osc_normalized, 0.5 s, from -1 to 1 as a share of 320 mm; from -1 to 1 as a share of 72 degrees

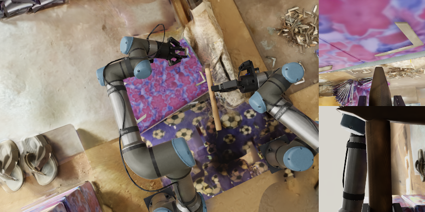R 454 -87 417, 26 96 -1, -6 1 -100, 24. L 676 -68 264, -30 -77 -56, 93 -36 1, 30. Camera 405 173 1498, 7 -2 -100, -41 -91 -1

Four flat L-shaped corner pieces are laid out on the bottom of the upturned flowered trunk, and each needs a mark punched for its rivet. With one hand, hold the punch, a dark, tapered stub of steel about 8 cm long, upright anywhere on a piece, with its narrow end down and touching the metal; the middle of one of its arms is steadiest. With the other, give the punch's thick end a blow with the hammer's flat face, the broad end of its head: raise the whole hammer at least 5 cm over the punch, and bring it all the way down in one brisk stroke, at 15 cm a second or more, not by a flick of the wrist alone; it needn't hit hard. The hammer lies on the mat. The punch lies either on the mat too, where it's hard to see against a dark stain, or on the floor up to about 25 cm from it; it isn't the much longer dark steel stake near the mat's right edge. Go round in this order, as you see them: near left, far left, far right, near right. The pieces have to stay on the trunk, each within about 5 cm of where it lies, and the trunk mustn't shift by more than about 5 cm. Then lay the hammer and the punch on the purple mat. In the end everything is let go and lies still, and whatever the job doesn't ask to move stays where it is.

[0.000, 0.000, -0.001, 0.000, 0.000, 0.000, 1.00, -0.401, -0.042, -0.017, 0.000, 0.001, -0.043, 1.00]
